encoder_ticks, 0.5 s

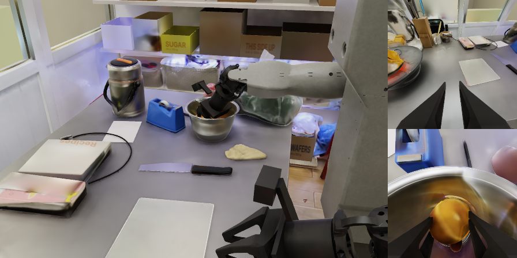R joints 15 2 0 103 -38 -44 -49, 455 -266 44, 44 -29 -85, -55 -83 0, 56. L joints -53 28 27 -120 30 9 20, 336 432 217, 89 -22 -41, -25 -97 0, 27. Camera 329 766 580, 14 -87 -48, -99 -16 -1
2218,2071,2052,3218,1620,1551,1494,56,1444,2365,2356,680,2394,2149,2277,27

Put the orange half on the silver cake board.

2227,2065,2055,3279,1615,1497,1486,52,1444,2365,2356,680,2394,2149,2277,28
